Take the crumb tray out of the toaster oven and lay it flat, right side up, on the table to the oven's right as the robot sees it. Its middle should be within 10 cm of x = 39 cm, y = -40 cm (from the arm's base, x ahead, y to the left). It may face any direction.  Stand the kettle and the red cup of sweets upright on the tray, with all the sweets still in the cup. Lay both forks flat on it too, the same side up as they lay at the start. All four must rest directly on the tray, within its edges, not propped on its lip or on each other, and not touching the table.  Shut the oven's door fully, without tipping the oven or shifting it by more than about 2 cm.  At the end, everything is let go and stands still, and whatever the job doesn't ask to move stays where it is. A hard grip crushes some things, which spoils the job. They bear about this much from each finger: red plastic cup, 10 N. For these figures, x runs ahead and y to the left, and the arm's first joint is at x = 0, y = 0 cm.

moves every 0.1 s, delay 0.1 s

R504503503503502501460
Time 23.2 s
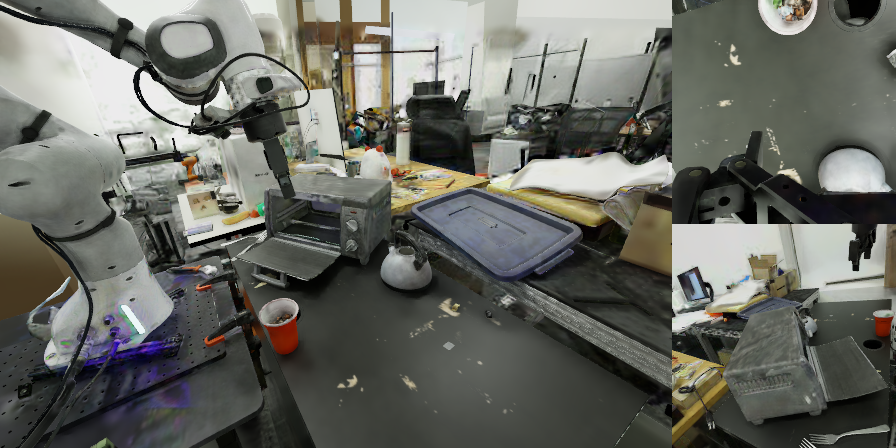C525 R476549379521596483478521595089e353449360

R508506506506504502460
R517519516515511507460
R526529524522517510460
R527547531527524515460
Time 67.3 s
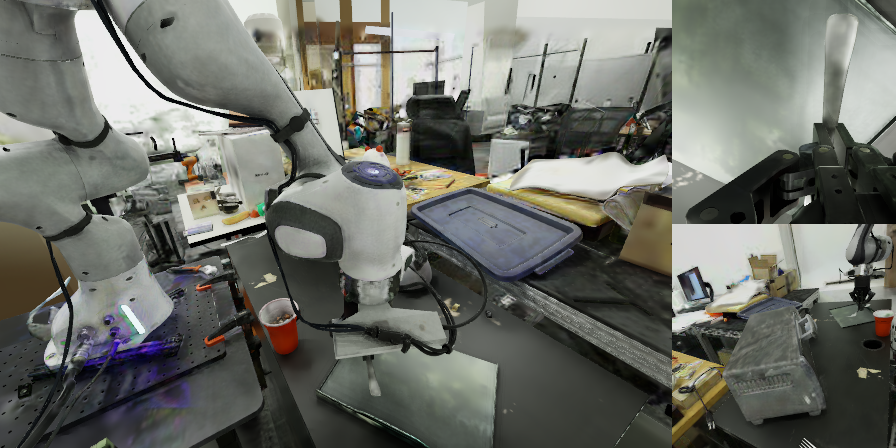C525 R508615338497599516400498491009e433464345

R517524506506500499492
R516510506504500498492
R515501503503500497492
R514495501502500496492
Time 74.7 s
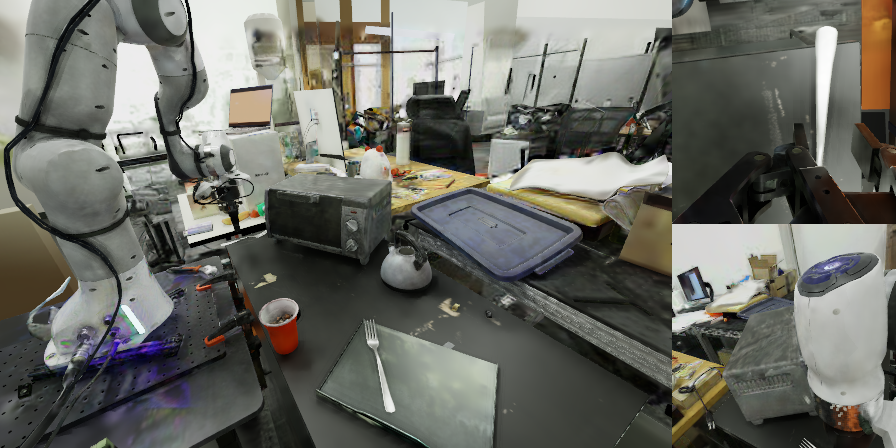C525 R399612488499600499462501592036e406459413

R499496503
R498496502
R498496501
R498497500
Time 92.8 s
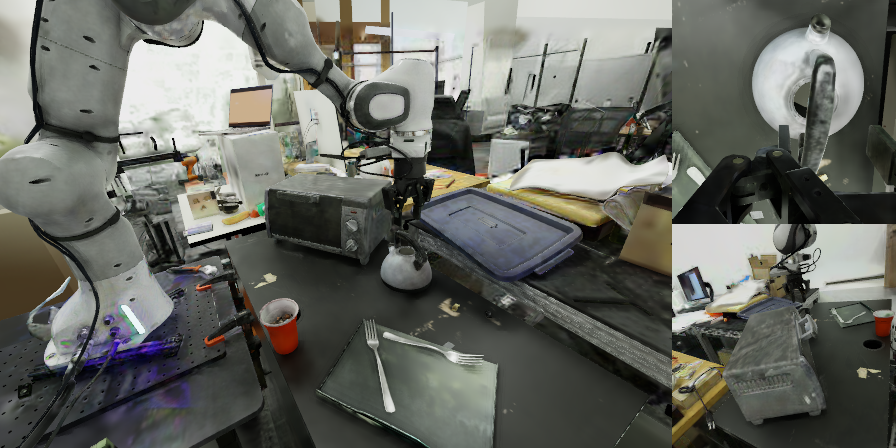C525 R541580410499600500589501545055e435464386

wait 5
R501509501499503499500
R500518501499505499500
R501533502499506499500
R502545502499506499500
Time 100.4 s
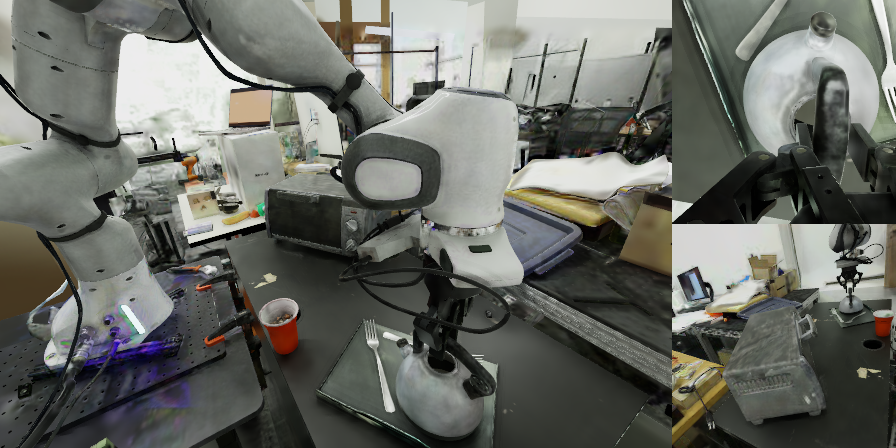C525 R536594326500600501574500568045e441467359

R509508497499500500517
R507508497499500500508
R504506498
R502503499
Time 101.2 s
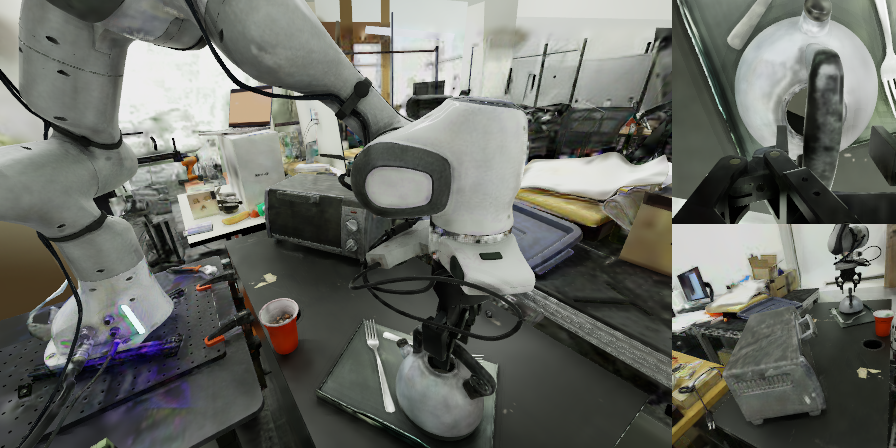C525 R539596325500600500573500568058e442468359

R498498500
R498491500
R498483500
R497465501
R494449502500500502500
R485452507498495506500
R478462512496491509500
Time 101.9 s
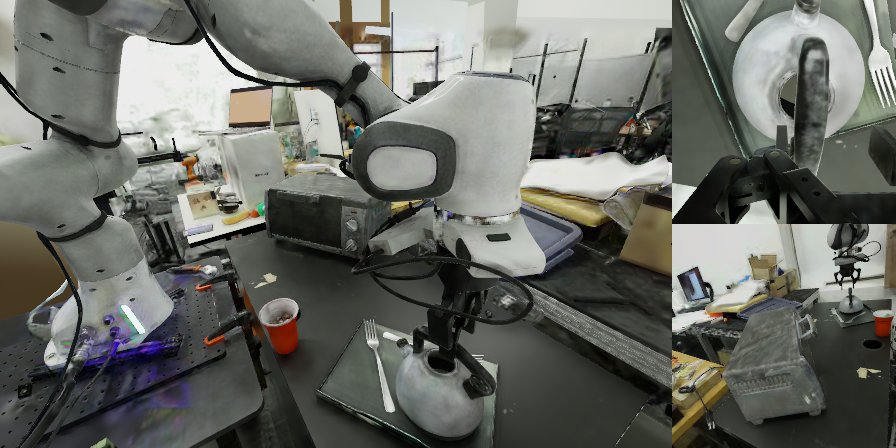C525 R539585326500600500572500569058e440466360

R464485522493481515531
R454504530491474521531
R444517537491468527528
R438522540492464530518
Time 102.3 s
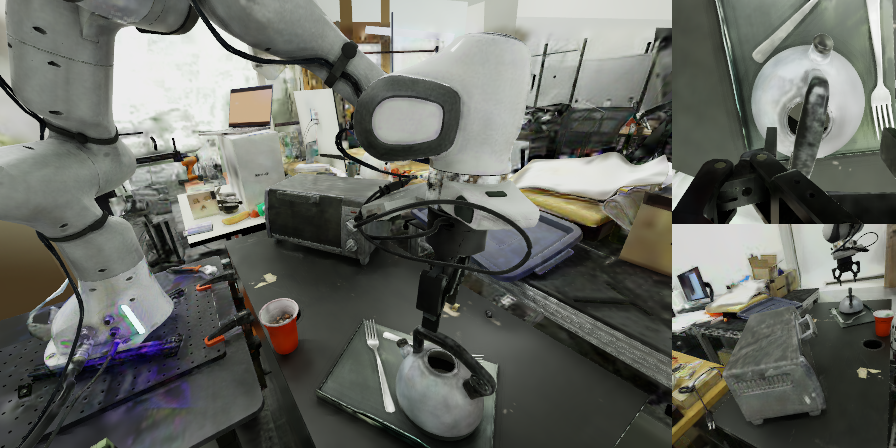C525 R530584334485599493556514582080e438463364

R437523539494462532509
R438524538496462534500
R439524536499463535500
R441524535500464537500
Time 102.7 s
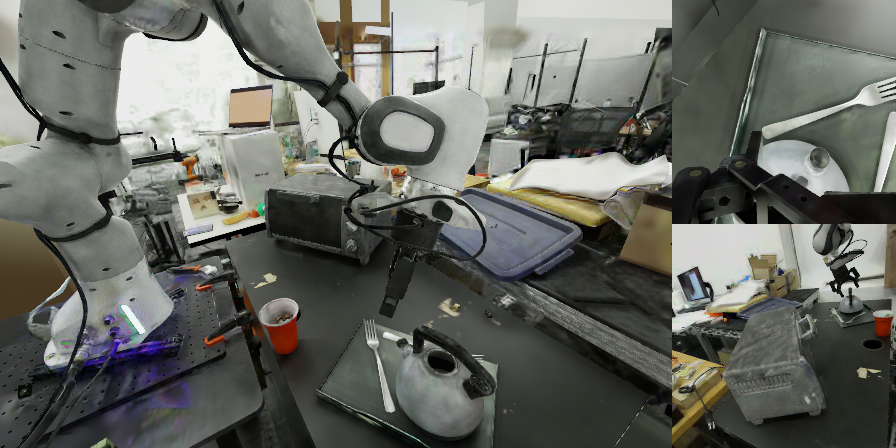C525 R512592348459589480514528595089e440466370

R443523533503466538500
R446522533504467539500
R451521531506470539500
R454520530508472539500
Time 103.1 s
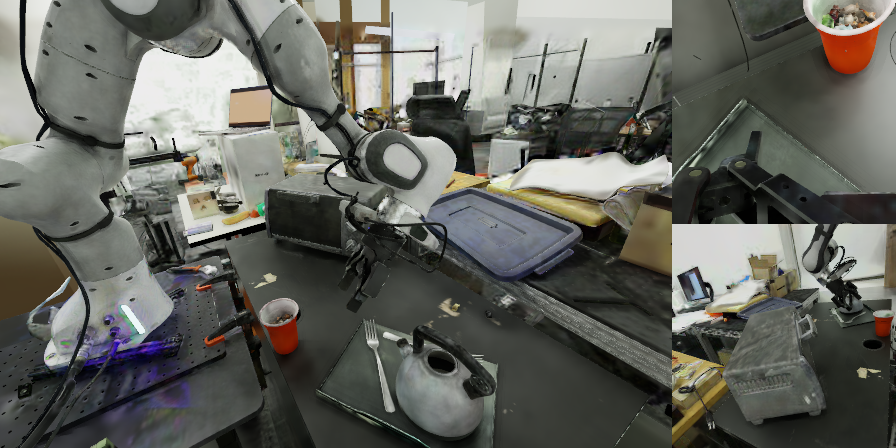C525 R493599362436570467473519594089e446473377

R458520518506478532500
R462521506505484525500
R470517493502490516500
R477511485500493509500
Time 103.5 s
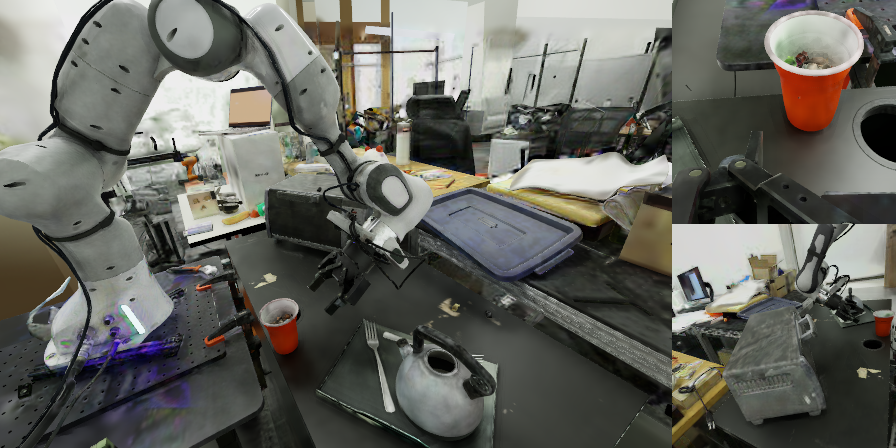C525 R479608368425553460454501589089e452482381

R486502484499495505500
R492496487498496502500
R496494489498497501500
R498494491498497501500
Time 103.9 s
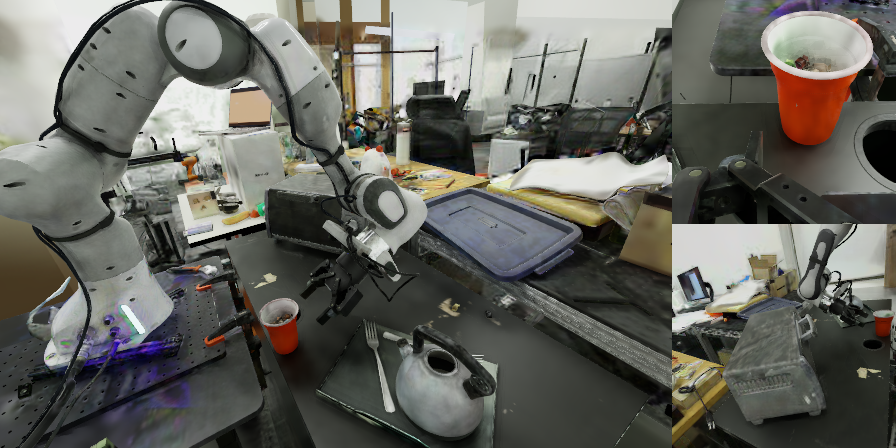C525 R477610367424551460453499588089e453484381

R498494491498497501500
R498494491498497501500
R497494492
R496495495
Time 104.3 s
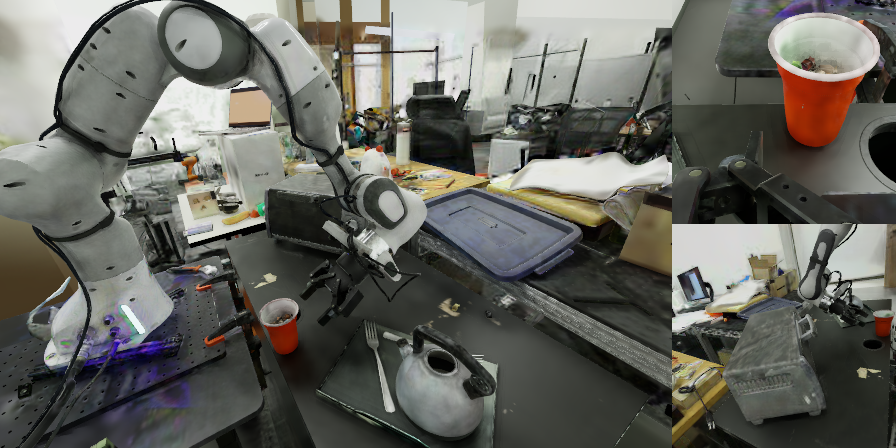C525 R477609365424550457451500587089e453483381

R497495498
R498496500
R499496500
R500498501
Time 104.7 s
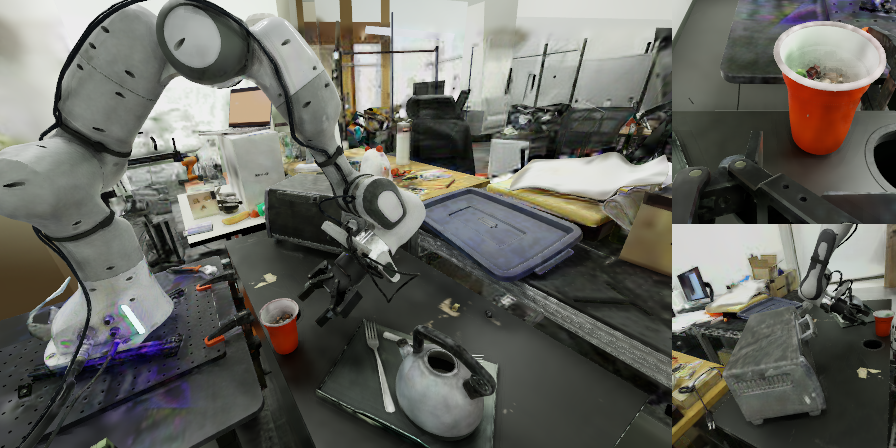C525 R476608364424549457451500587089e453483381

hold
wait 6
R495505497
R490508494
R481515489
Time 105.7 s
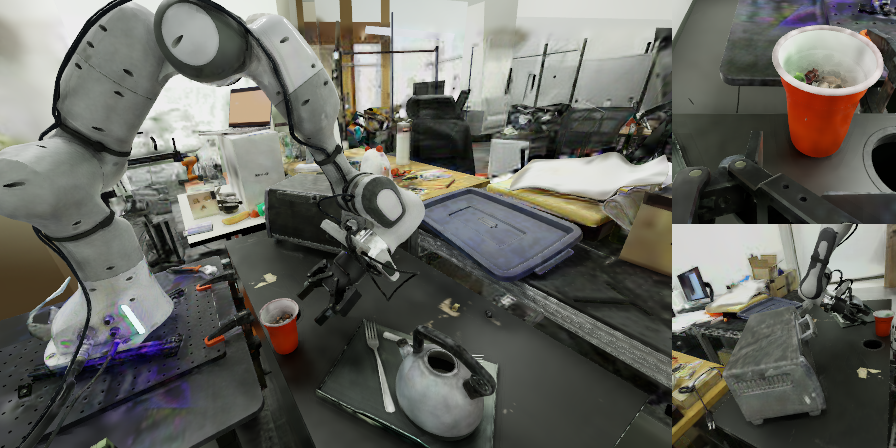C525 R474609364424548457450500587089e452482381

R475520486
R471523484
R469524483
R474520485500500497500
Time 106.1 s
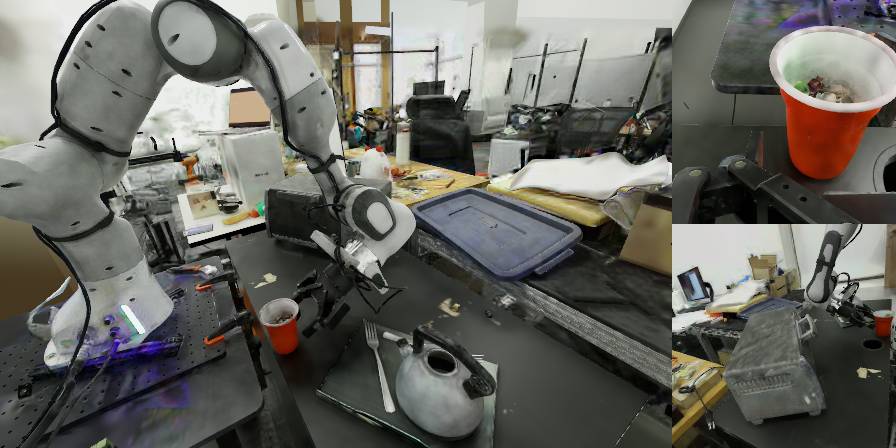C525 R467614360423547457450498587089e453482379

R478517486499501496500
R487510491499501496500
R494505494498501496500
R500501497498501496477
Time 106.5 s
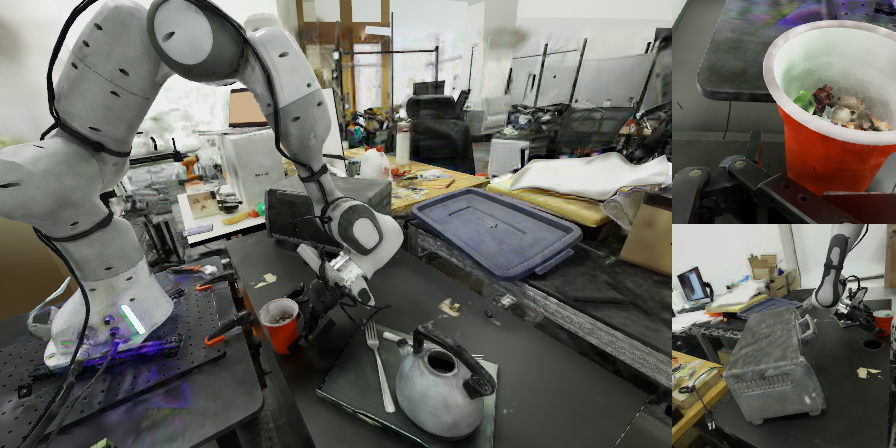C525 R460618357423548457450497586087e453482378

R502500498498501495477
R503501498498501496481
R502501497498501496491
R501501497498501497500
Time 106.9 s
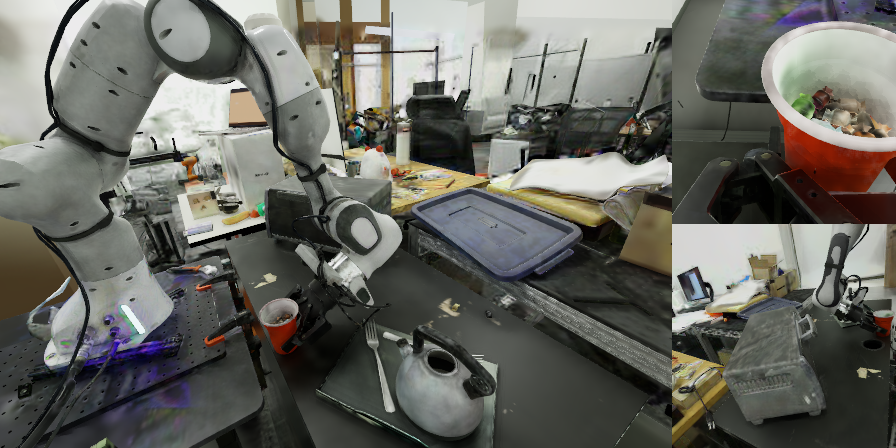C525 R461618357424549457450498587066e452481378

R501501498
hold
hold
hold
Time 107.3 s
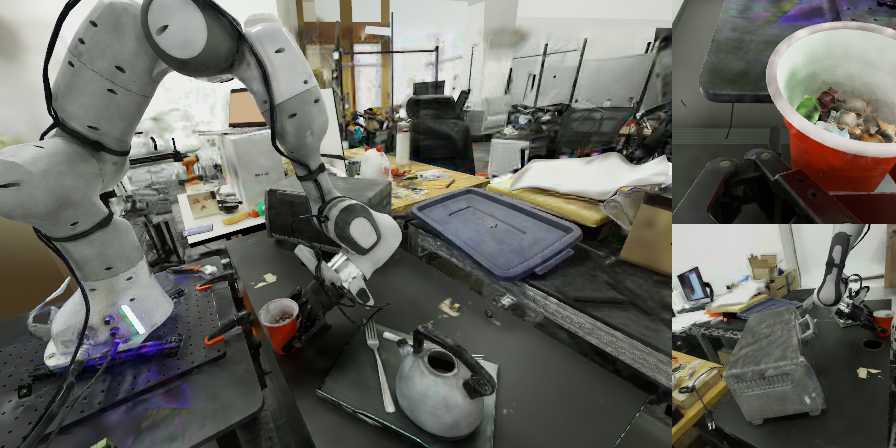C525 R461618356424550458451500587066e452481378

hold
hold
R500496500
R499491499
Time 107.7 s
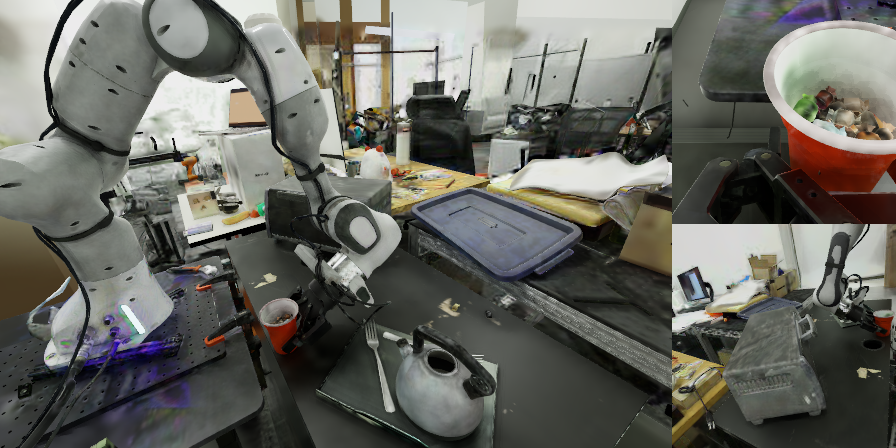C525 R461618357425550457450500587066e452480378

R499484499
R498478499
R497473499497500506500
R496470499495500511500
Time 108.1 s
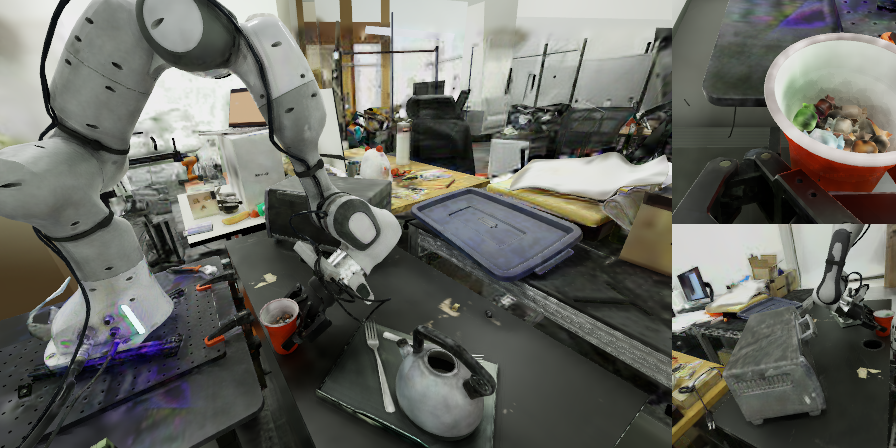C525 R461613356424549456451501587066e450479379

R496469499493500514500
R499469499492500516500
R504468498494499513500
R507469498496498510500
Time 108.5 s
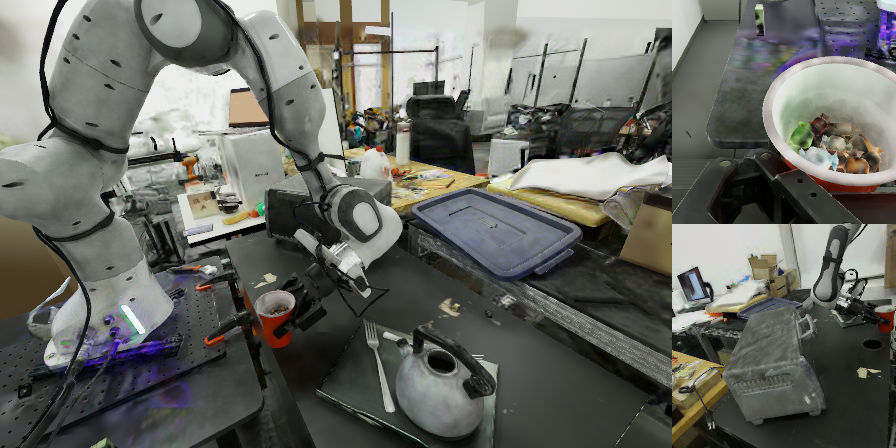C525 R459604356420538453450502587066e449478380

R514474493498492507500
R518476489500487505500
R527475483501479504500
R533472479501472504500
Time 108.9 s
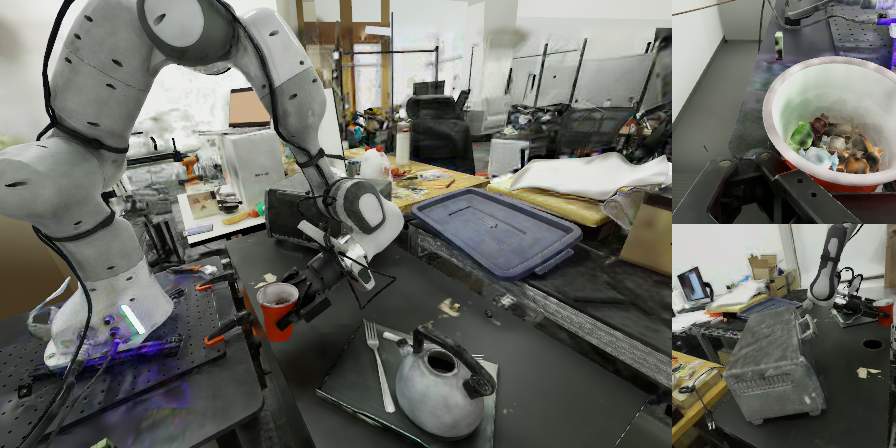C525 R463599353425534443441503580066e448476382

R536471476501466504500
R537472474501461504500
R537477475502458504500
R536481475502457504500
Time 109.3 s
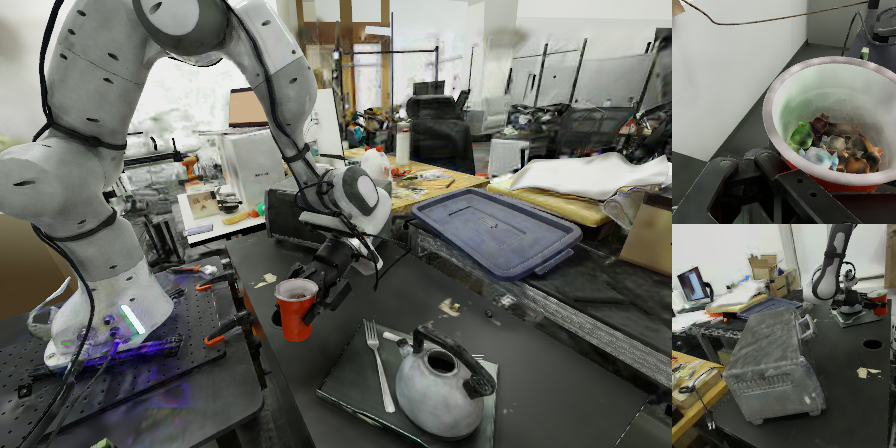C525 R478591344457532416412504547066e443471385

R536490475502457505500
R537497475502457505500
R538506474502459505500
R539512474501460505500
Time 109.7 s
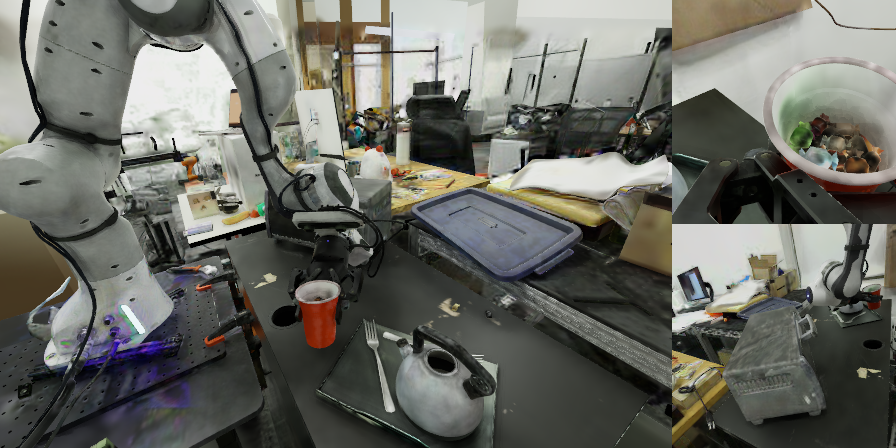C525 R490591337493532405400503508066e439466385

R535515476501466504500
R532516480500471502500
R524522485500479501500
R520529489500484501500
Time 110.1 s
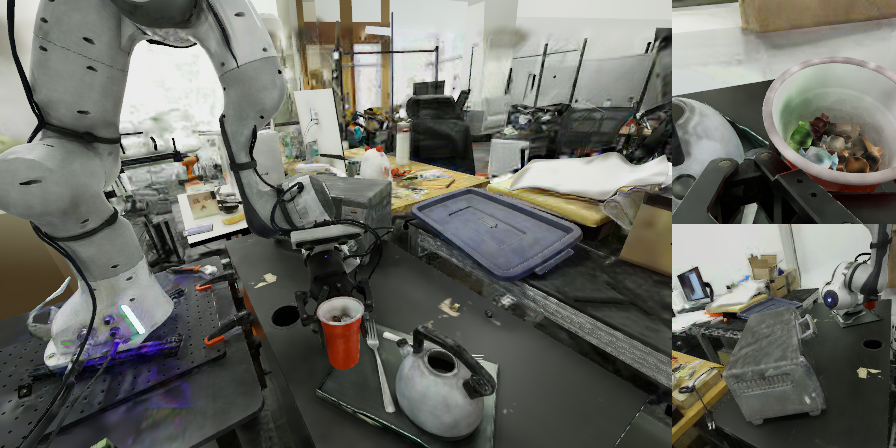C525 R500597331527532409404500472066e439466384

R514534492500491500500
R510538494500496500500
R508534494
R510529495
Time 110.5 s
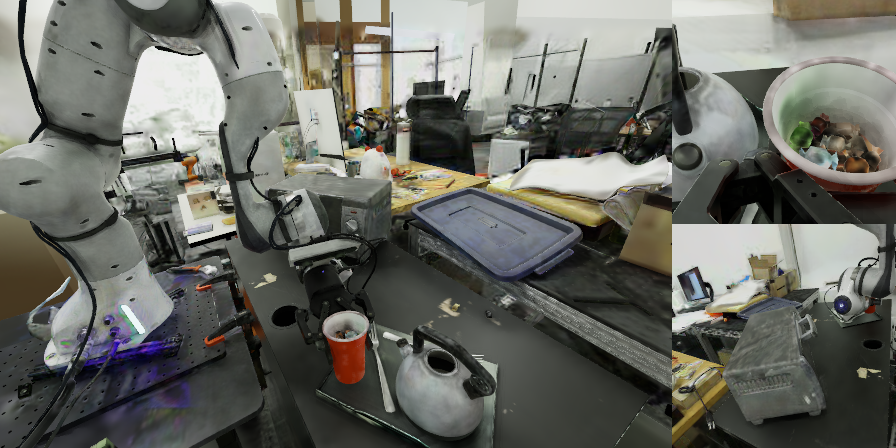C525 R500605330532533411406500466066e442469384

R512520495
R512514496
R512509496
R511507496
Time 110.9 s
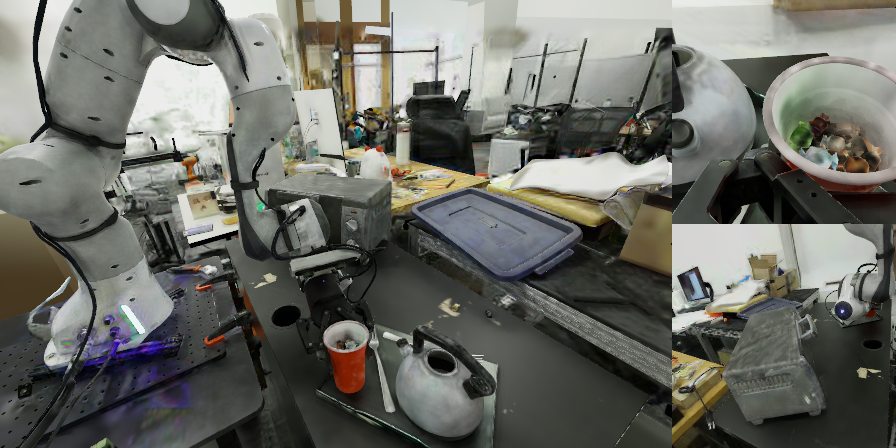C525 R501607330532533411406500466066e444472385

R510506496
R510507496
R508507496
R506506496
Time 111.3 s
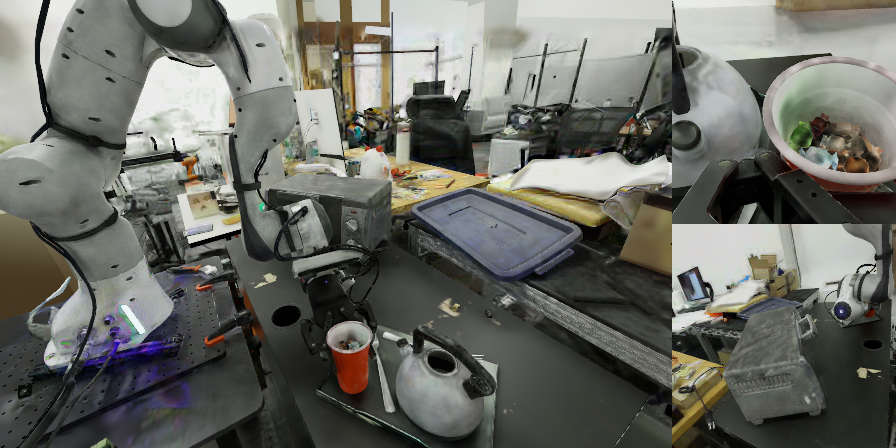C525 R503608330532532411406500466066e445473385

R503504498
R501502501
R500500502
R499498502
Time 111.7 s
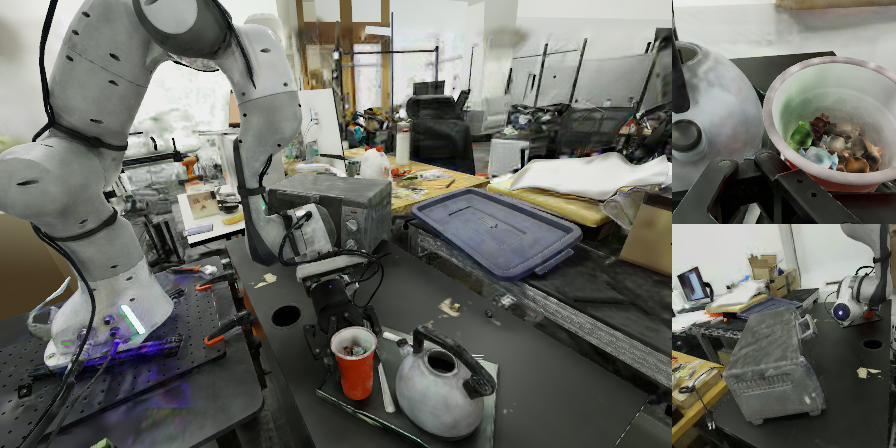C525 R503610329532532411406500467066e446475385

R499497501
R499497500
R499497500
R499497500
R499497500
R499497500
R499497500
R499498503
R500499506
R500503506
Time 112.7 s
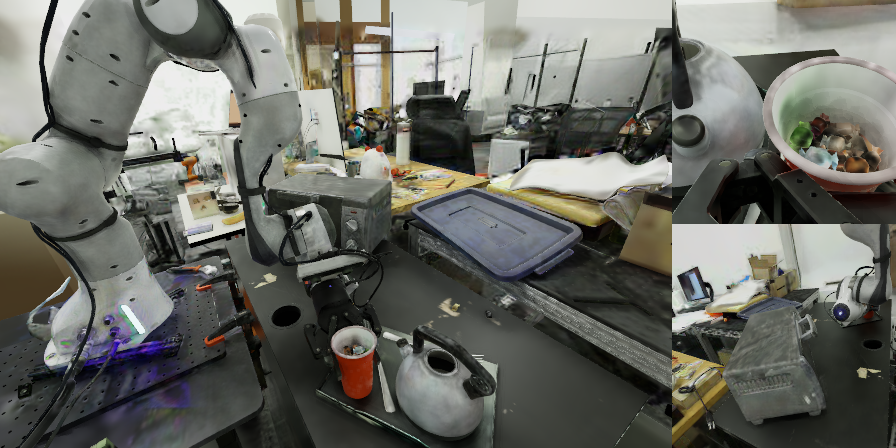C525 R504610330532533411406500466066e446475385

R501506506
R500508503
R500511501
R500510500
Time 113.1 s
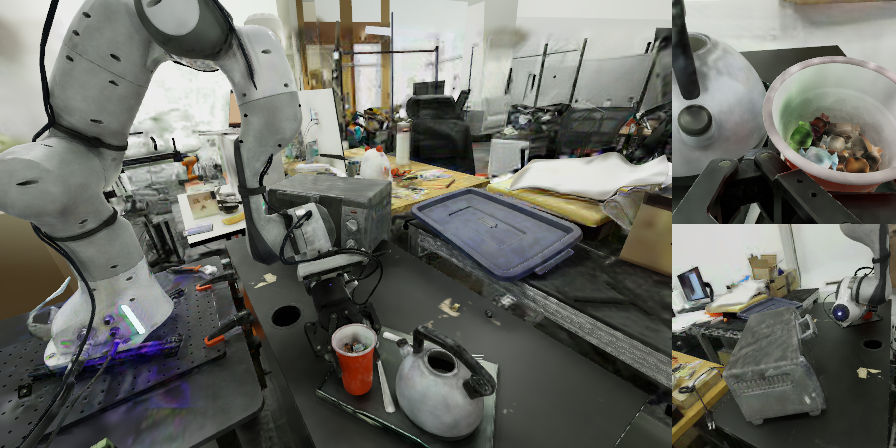C525 R504611331533533412406500465066e447475385

R500510500
R500510500499501500523
R500509500499501500523
R500508501499501499519
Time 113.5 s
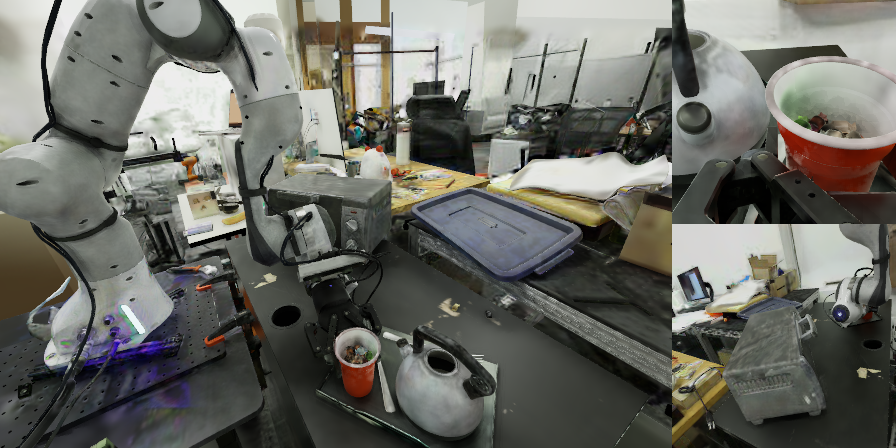C525 R504611331533533411406500465079e447476385

R500507501499501499510
R499505501
R499502500
hold
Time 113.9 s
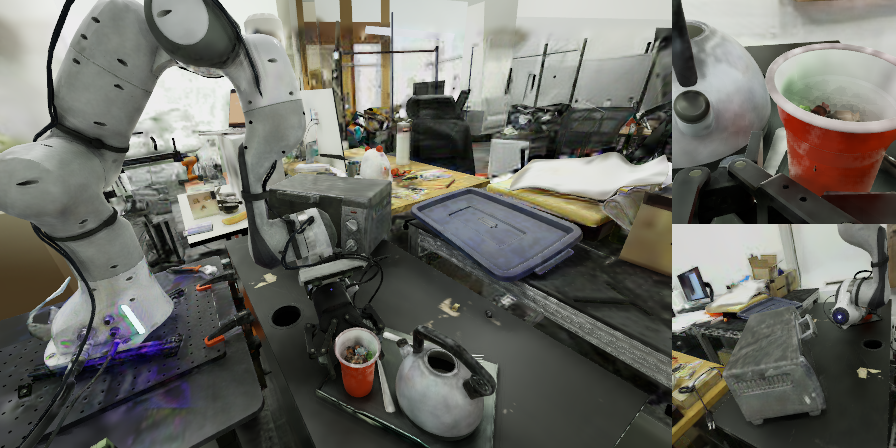C525 R504614331532532411406500466089e448478386

R500498501
R500497501
R499497501
R499498500
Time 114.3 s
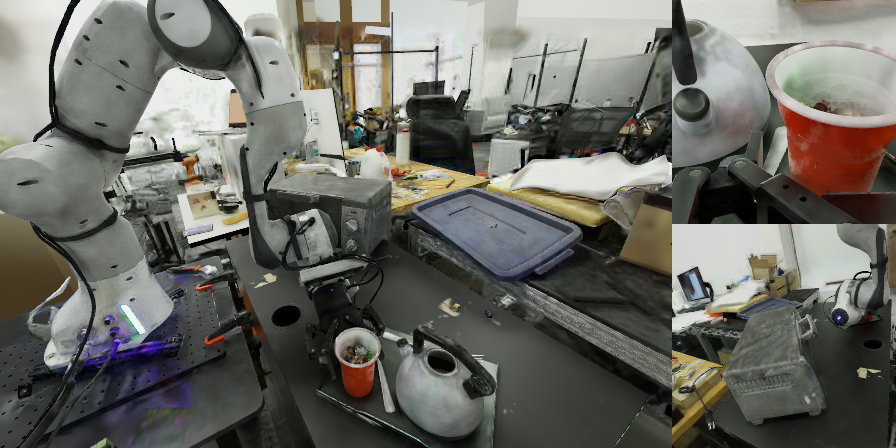C525 R504614331532532411406501466089e449478386

R496495507
R494493513
R488486530
R483480545
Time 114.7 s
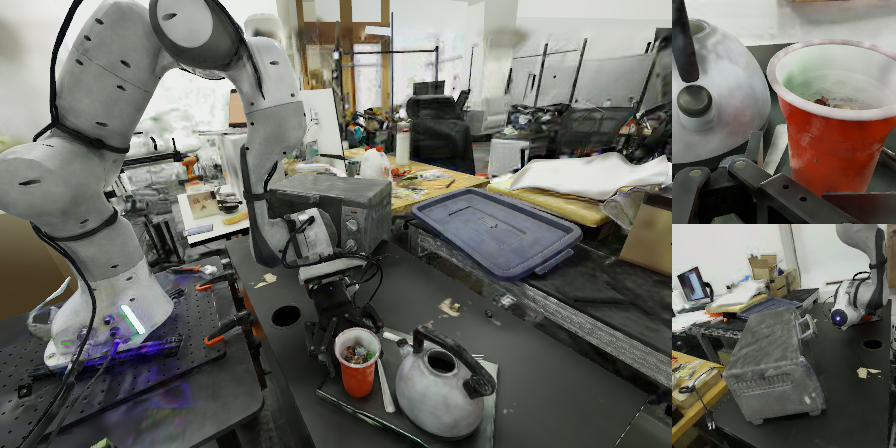C525 R503613334532532411406501467089e447478388

R479472554
R477464556
R481450541
R485438525501499503500
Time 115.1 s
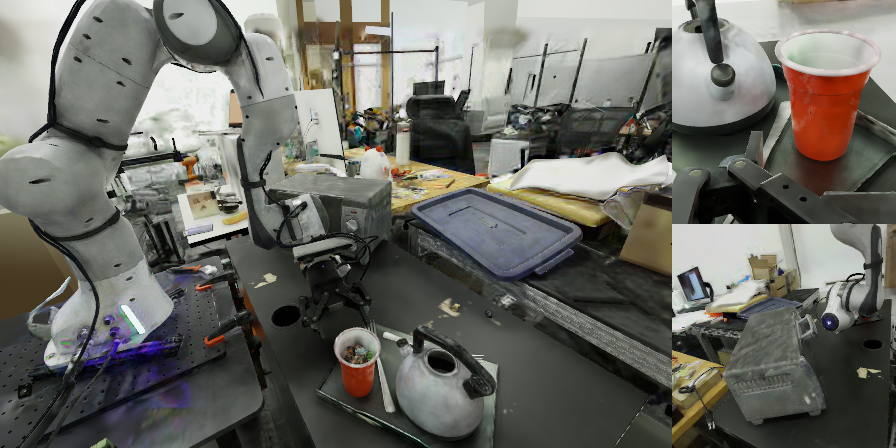C525 R498607351532531410406503467089e442473392

R490441508501499503500
R492447498501499504500
R492464495501499504500
R492479495501499504500
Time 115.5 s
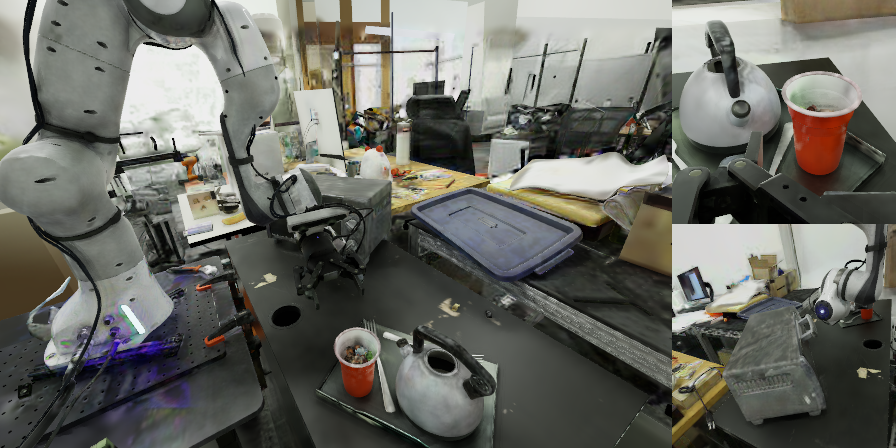C525 R498593355532531411406503467089e434464392

R492490495501499503500
R493495495500499503500
R495497496500499503500
R496496497501499503500
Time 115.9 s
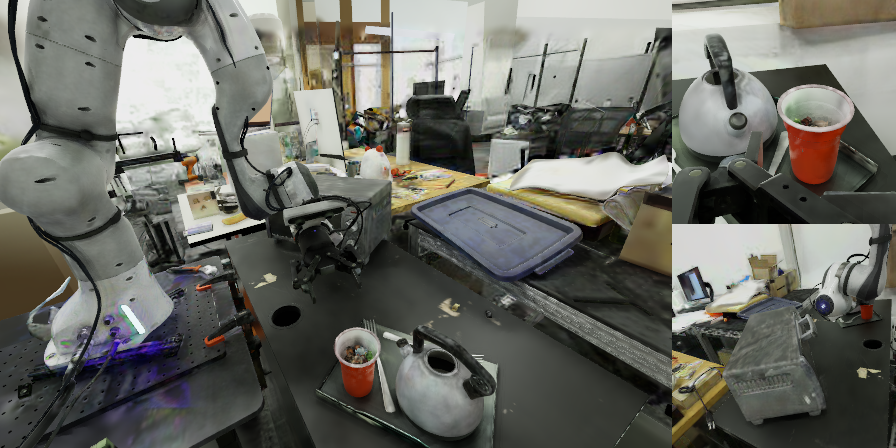C525 R496591354532531411406502467089e431461390

R498496497
R499496498
R500498500
hold
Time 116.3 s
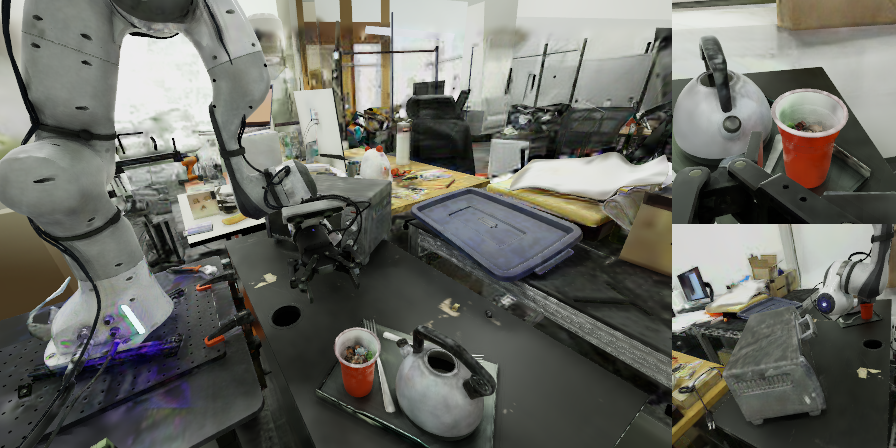C525 R496589353532531410406500467089e430460389

R501502502
R501503501
R501503500
R502502500
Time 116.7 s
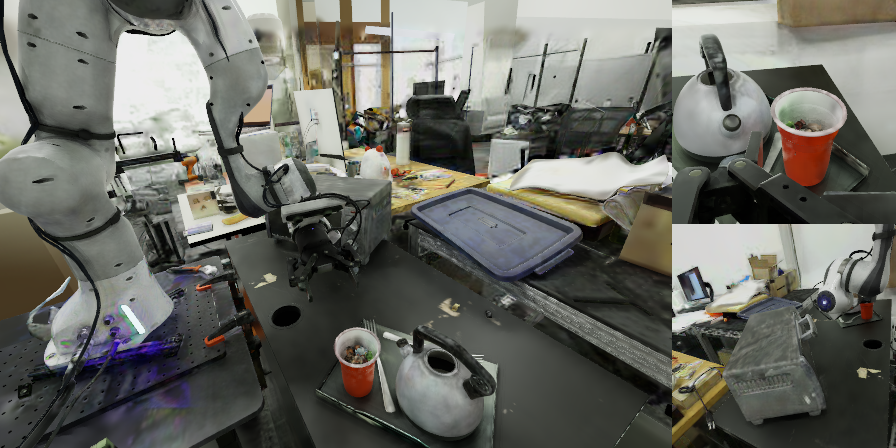C525 R495590353532533411406500466089e429460389

R502501500
R502501500
R502501500
R502501500
hold
